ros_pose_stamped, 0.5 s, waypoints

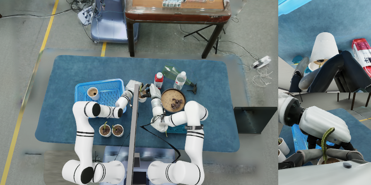R 468 -21 222, 21 87 -45, 95 -28 -10, 6, tips -4 102 108, -18 106 142, -21 81 87, -36 80 73, -52 81 66. L 481 -12 155, -13 -48 -87, 96 -26 0, 70, tips 5 79 136, 16 140 148, 23 71 93, 31 80 72, 46 87 62. Camera 16 -29 1314, 38 2 -93, 1 -100 -2
right_pose: {position: {x: 0.4680, y: -0.0210, z: 0.2216}, orientation: {x: -0.698, y: -0.488, z: -0.392, w: 0.347}}
right_gripper: {position: 0.0057}
right_thumb: {thumb_x: -0.0037, thumb_y: 0.1021, thumb_z: 0.1079}
right_index: {index_x: -0.0179, index_y: 0.1059, index_z: 0.1419}
right_middle: {middle_x: -0.0207, middle_y: 0.0805, middle_z: 0.0869}
right_ring: {ring_x: -0.0361, ring_y: 0.0800, ring_z: 0.0728}
right_little: {little_x: -0.0524, little_y: 0.0806, little_z: 0.0663}
left_pose: {position: {x: 0.4805, y: -0.0121, z: 0.1545}, orientation: {x: 0.768, y: 0.586, z: -0.205, w: 0.155}}
left_gripper: {position: 0.0704}
left_thumb: {thumb_x: 0.0046, thumb_y: 0.0789, thumb_z: 0.1363}
left_index: {index_x: 0.0165, index_y: 0.1400, index_z: 0.1483}
left_middle: {middle_x: 0.0229, middle_y: 0.0706, middle_z: 0.0926}
left_ring: {ring_x: 0.0307, ring_y: 0.0804, ring_z: 0.0721}
left_little: {little_x: 0.0463, little_y: 0.0874, little_z: 0.0620}

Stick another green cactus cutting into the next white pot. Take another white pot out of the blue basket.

right_pose: {position: {x: 0.4674, y: -0.0230, z: 0.2144}, orientation: {x: -0.700, y: -0.488, z: -0.391, w: 0.347}}
right_gripper: {position: 0.0023}
right_thumb: {thumb_x: -0.0037, thumb_y: 0.1020, thumb_z: 0.1081}
right_index: {index_x: -0.0179, index_y: 0.1060, index_z: 0.1420}
right_little: {little_x: -0.0523, little_y: 0.0806, little_z: 0.0662}
left_pose: {position: {x: 0.4803, y: -0.0123, z: 0.1542}, orientation: {x: 0.768, y: 0.587, z: -0.205, w: 0.155}}
left_gripper: {position: 0.0447}
left_thumb: {thumb_x: 0.0046, thumb_y: 0.0788, thumb_z: 0.1364}
